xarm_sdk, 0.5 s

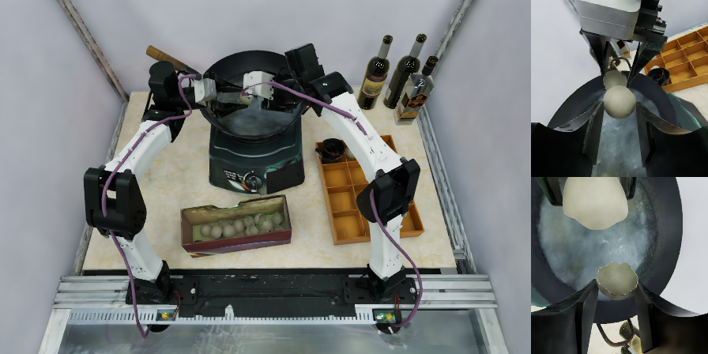R 472 -22 282, 50 62 -61, 81 -8 59, 41. L 437 62 317, 10 -100 0, -89 -9 -45, 40. Camera -154 -25 959, 48 3 -88, 0 -100 -4
right.set_servo_cartesian([471.7, -22.1, 282.5, 135.8, -32.5, 112.2])
right.set_gripper_position(401)
left.set_servo_cartesian([436.8, 62.4, 317.4, -89.7, -63.2, -174.6])
left.set_gripper_position(389)

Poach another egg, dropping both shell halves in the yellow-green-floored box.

right.set_servo_cartesian([389.6, -10.0, 266.6, 148.3, -30.3, 94.2])
right.set_gripper_position(293)
left.set_servo_cartesian([359.7, 94.9, 306.8, -98.1, -67.4, -162.1])
left.set_gripper_position(280)
